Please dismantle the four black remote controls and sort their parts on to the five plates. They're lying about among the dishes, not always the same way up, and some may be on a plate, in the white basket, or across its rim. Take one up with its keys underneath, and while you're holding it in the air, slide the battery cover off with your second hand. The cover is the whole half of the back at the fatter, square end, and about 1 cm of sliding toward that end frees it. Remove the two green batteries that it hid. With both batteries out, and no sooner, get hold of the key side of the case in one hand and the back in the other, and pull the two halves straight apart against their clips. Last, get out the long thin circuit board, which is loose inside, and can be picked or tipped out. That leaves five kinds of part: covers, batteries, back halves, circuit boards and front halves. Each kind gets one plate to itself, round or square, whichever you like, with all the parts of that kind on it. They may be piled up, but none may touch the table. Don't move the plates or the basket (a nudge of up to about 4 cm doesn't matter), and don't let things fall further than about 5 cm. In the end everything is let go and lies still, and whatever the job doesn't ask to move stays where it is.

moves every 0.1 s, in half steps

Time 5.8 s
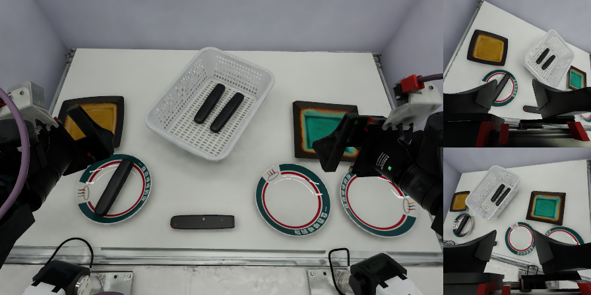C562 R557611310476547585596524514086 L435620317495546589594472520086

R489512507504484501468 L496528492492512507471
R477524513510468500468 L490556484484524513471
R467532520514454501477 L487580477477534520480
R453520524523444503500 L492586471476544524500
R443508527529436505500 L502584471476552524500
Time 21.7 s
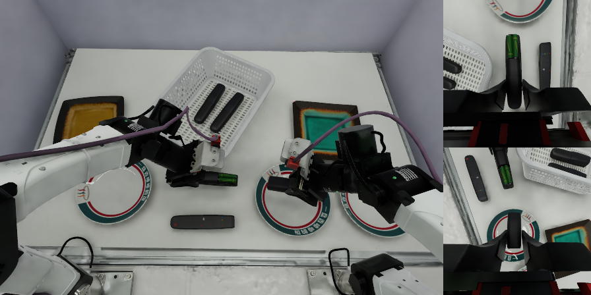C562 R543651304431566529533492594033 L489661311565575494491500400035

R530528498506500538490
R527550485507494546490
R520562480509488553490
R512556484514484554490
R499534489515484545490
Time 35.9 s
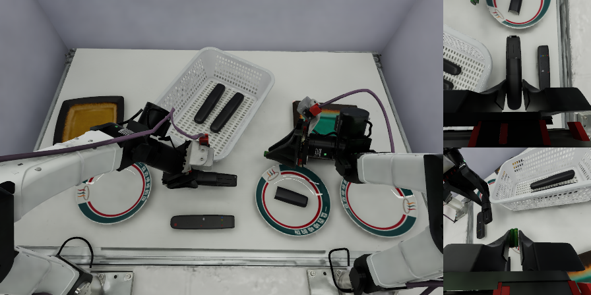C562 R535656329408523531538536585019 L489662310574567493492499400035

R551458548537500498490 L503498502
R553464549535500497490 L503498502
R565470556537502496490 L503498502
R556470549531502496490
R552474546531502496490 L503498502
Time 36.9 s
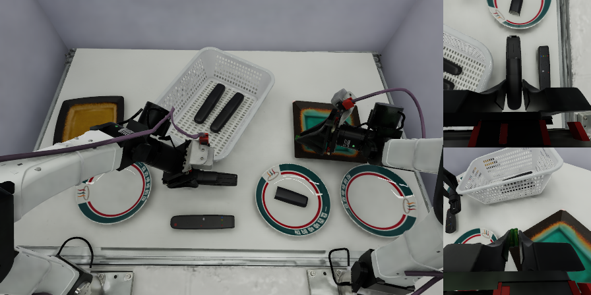C562 R558661343416526547553522582019 L489661311574566494492500400035

R570478560533504493490
R558472553532502495490
R556474552533502493490
R556476555533502493490
R572478564536504490490
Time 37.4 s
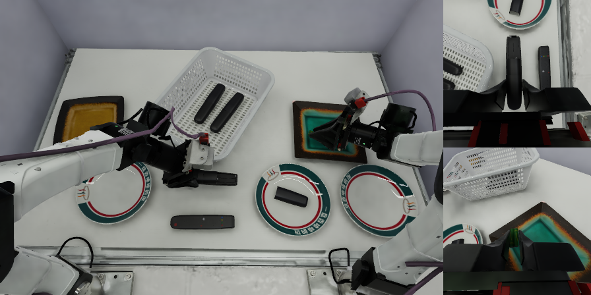C562 R570665349421527555560517578019 L489661311575566494492500400035

R559472557535502492490
R553474555536502490490
R544476550536500490490
R545482553533500490490
R546480552533500490490
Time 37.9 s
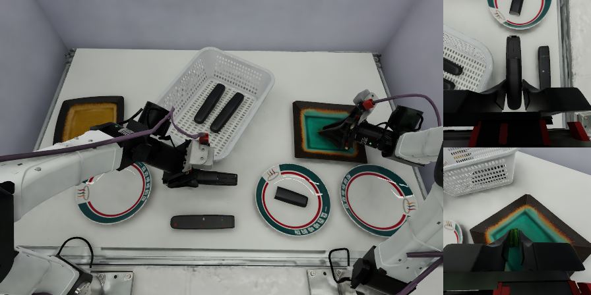C562 R579671354425527560565513575019 L489661311575566494492500400035

R535468546533498490490
R523466539533496490490
R514468534532494492490
R512472533529494492490
R511476531528494494490
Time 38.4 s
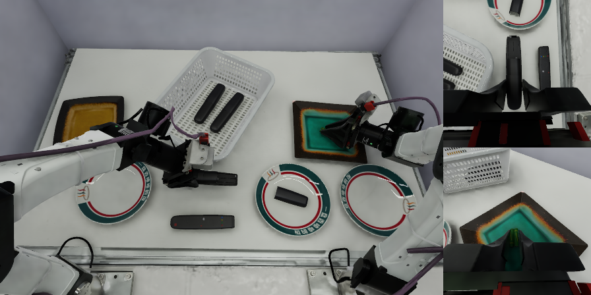C562 R581673356425526561565509576019 L489661311575566494492500400035

R512482527525496494490
R512488527523498493490
R513494523518500494490
R514494521515500494490
R514492518512502494490
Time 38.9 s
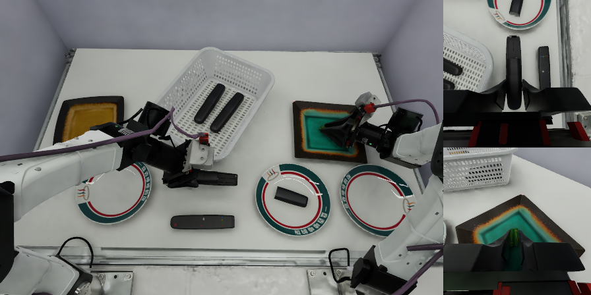C562 R581673357424522561563504578019 L489661311575566494492500400035

R514492518511502493490
R514492518511502493490
R514492518511502493490
R514492518511504493490
R512492517509504495490
R512492514508504493490
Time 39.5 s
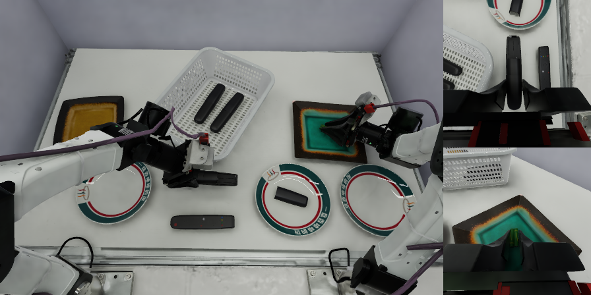C562 R582673359424521561563502578019 L489661311575566494492500400035

R510492510505502497490
R507492508
R503492505
R502494501
R497494500
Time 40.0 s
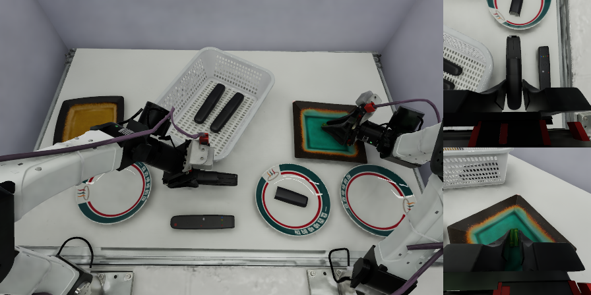C562 R583673360425522563564500577019 L489661311575566494492500400035

R497494500
R497494500
R497494500
R497494500
R497494500
R497494500
R498494499
R497494500
R498494499
R497494500
R498494499
R498494499
R498496499
R498496499502498501519
R498496499502498501519
R500496500500500500516
hold
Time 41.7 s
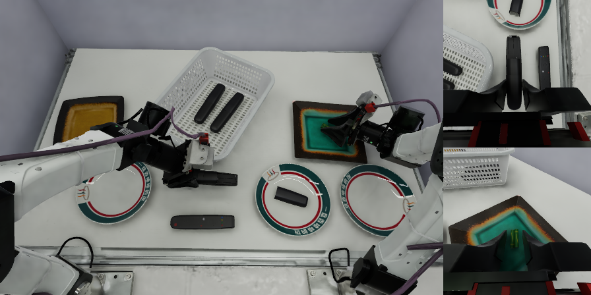C562 R583673360425521562564500577036 L489661311575566494492500400035

hold
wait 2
R500470500
R498442499
R473430486502494501500
R451430474504490501500
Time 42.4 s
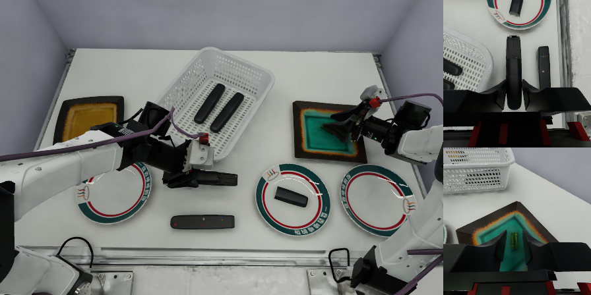C562 R583665360425520563564496577036 L489661311575566494492500400035

R432452464500486503500
R412480443494482508500
R403492436490480510500
R404492434491482511500
R407484440495482509500
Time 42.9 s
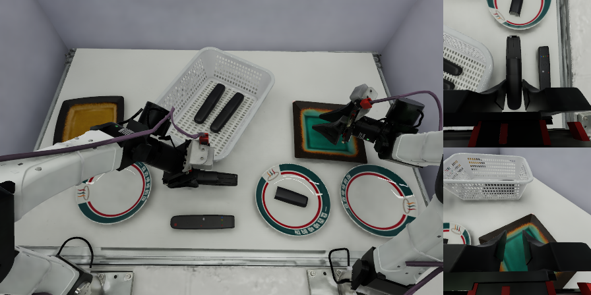C562 R569658352419518555556496583036 L489661311575566494492500400035

R409480441499482507500
R411478442499482507500
R411482442499482507500
R411484442499484507500
R412486443499484507500
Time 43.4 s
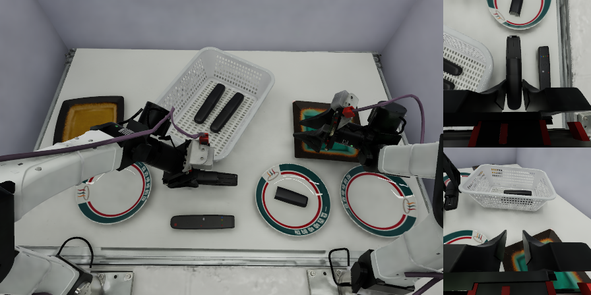C562 R553653343412514545544495590036 L489661311575566494492500400035

R415486443499486507500
R417486447501486506500
R420488450499488504500
R420490452499490504500
R422492451499492504500
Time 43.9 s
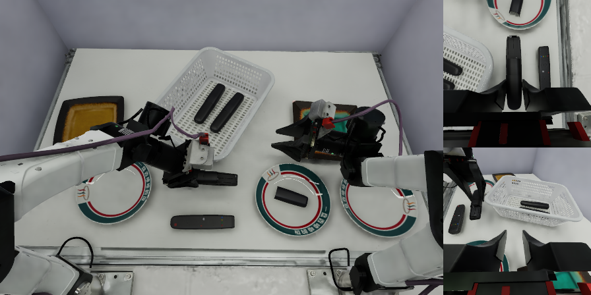C562 R536649333406510531531493595036 L489661311575566494492500400035

R423494452499494504500
R423496452499494504500
R423494455499494504500
R425496456499494504500
R425496456499494504500
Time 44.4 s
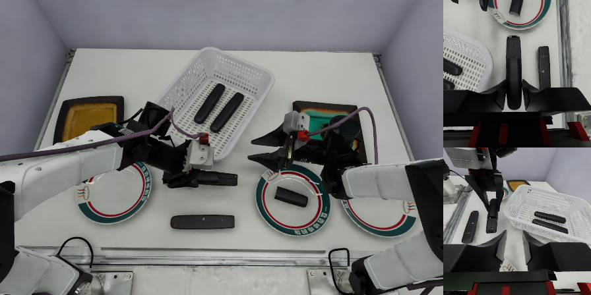C562 R520647324402507520519491598036 L489661311575566494492500400035

R425496456499494504500
R425500456499496504500
R429506457496496505500
R436510462495498503500
R447518471493500502500
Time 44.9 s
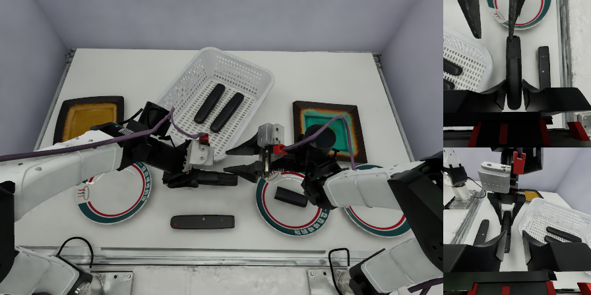C562 R505644314400503509508487599036 L489661311575566494492500400035

R456522478493502499500
R466520488493504499500
R477524494491506498500
R483528502490508497500
R488532506490508497500
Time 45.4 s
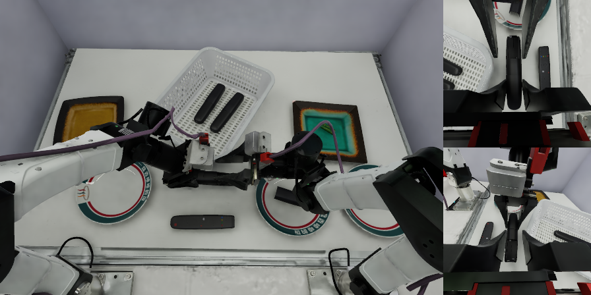C562 R500647311400504506505489599036 L489661311575566494492500400035

R489532504490508497500
R489530504490508497500
R488528503490506497500
R490526503492506497500
R492520504492506497500
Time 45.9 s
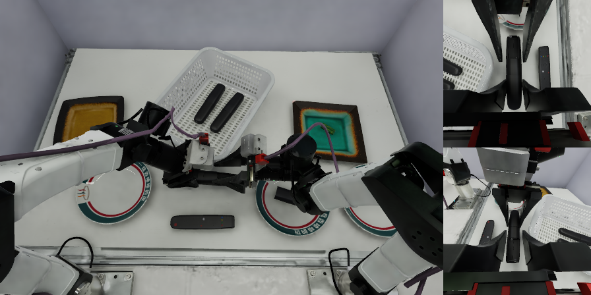C562 R499650310400506505505493600036 L489661311575566494492500400035

R492514507494506498500
R492512507496506499500
R493512505496506499500
R493514505494506498500
R495512503496506499500
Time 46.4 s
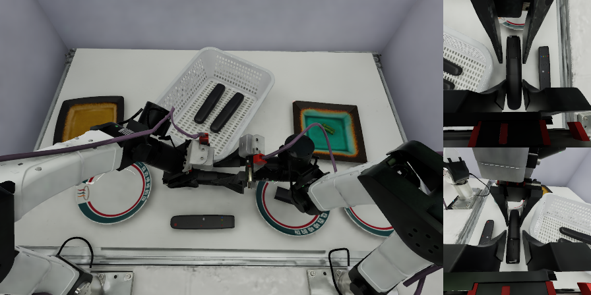C562 R498652310400507506506494600036 L489661311575566494492500400035

R496506505
R499500504
hold
hold
hold
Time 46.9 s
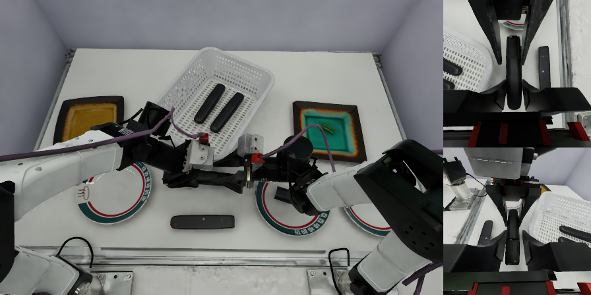C562 R498652311401507508508495600036 L489661311575566494492500400035

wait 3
R501510498497500498500
R502516497
R502518497
R502522497494500495500
R502524497494500495500
R502522497494500495500
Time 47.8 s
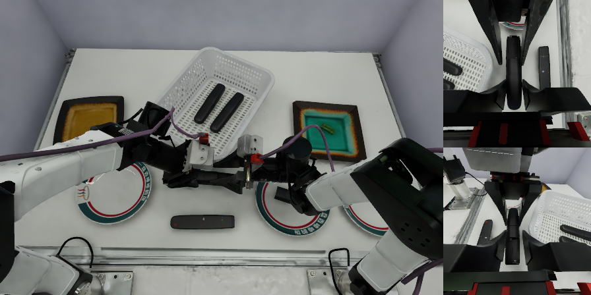C562 R498653311401508508508496600036 L489661311575566494492500400035

R504526495492500494500
R504528495492500494500
R504526495494500495500
R504524495494500495500
R502516497495500496500
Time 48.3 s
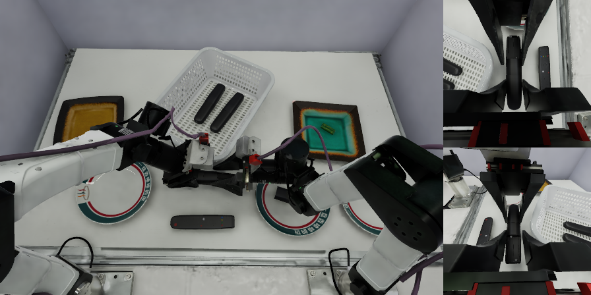C562 R498656311401510508508498600036 L489661311575566494492500400035

R502510497
R502508497
R502508497497500498484
R502508497497500498484
R502508497497500498489
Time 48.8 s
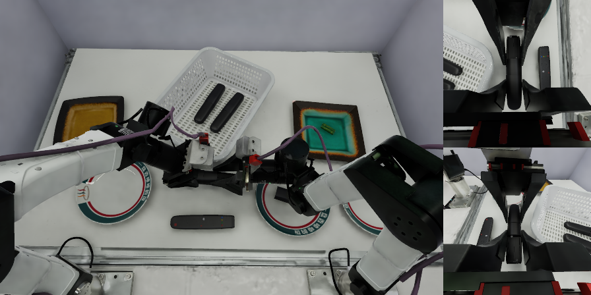C562 R498656310401510508508498600031 L489661311575566494492500400035

R502508497497500498490
R502508497497500498490
R502508497497500498490
R502508497
R502508497
R501508498
R501508498
R501508498
R501506498
R501506498
R501506498
R501506498
R501506498
R501506498
R501506498
R501506498
R501506498
R501504498
R501504498
R501504498
R503504500
hold
L500498500502500501521
L500498500502500501521
L500498500500500500520
R496482505508500506490
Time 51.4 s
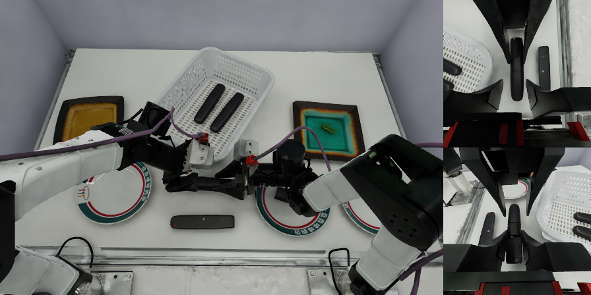C562 R499662309402516507508507599031 L489662311575566493492499400055

R491464511517500511490
R491462511517500511490
R491464511517500511490
R494466511514500511490 L500500500500500484500
R494470508511500509490 L502502501499500469500
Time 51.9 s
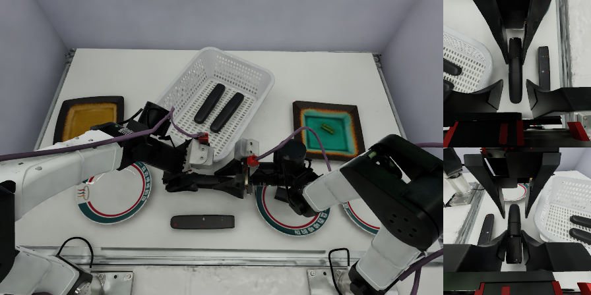C562 R499660310401513508508503600031 L489661311576565494492500400055

R495478506508500506490 L503504500497500455500
R496486502 L503510492495502448500
R499490502 L510506490496506446500
R499492502 L515502491498506448500
R500496500 L514506488497506452500
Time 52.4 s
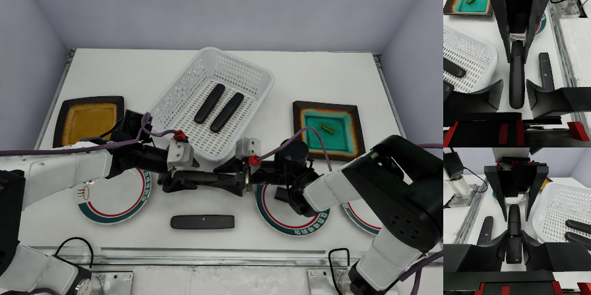C562 R498658310401511508508499600031 L488662312591542495494501400055

L513506487496506456500
L510504490497506462500
L507502491496506466500
L504502488495506471500
L504504485495506473500
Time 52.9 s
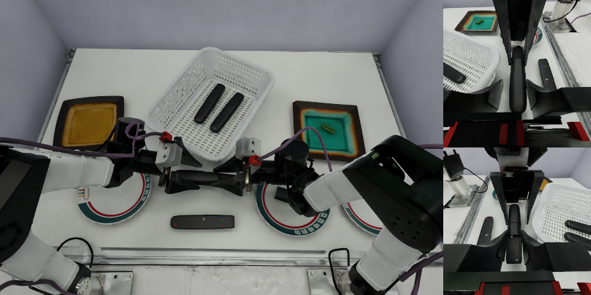C562 R498657310401510508508499600031 L490662313597523494493501400055

L502506484496504476500
L501508483496504479500
L500506484497502485500
L498502486497502490500
L498502486497502495500
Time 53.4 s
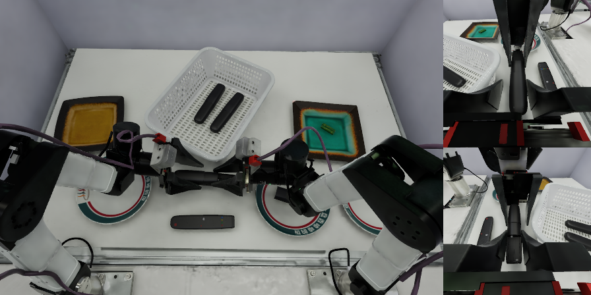C562 R498657310401510508508499600031 L490662313599513493493503400055

L497508485494502498500
L495514483493502499500
L495514483493502499500
L496514489
L498508493
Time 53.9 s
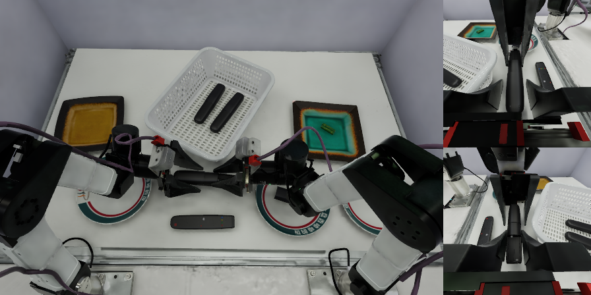C562 R498658310401511508508500600031 L490663311599512492492500400055

hold
hold
hold
L500500500500498500460
L500500500500498500460
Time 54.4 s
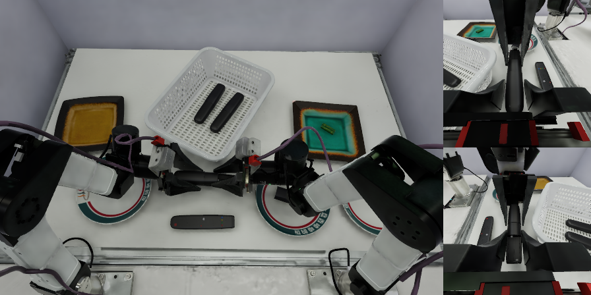C562 R498658310401511508508500600031 L490663311599512491491500400040

L500500500502500501460
L500500503502500501465
L500500503502500501465
L500500503502500501465
R499484502503500500490
R496466502507500501490
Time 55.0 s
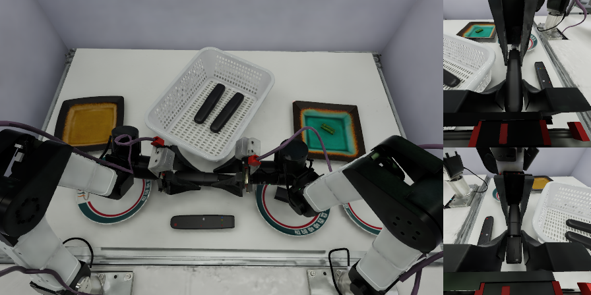C562 R498658310401511509509501600031 L490663310599512491491500400035

R496454502509500502490
R498444503512500504490 L501500506
R496448505513498506490 L501502506
R495444503517496508490 L498508506498494503490
R495440503518496509490 L497510508496494505490
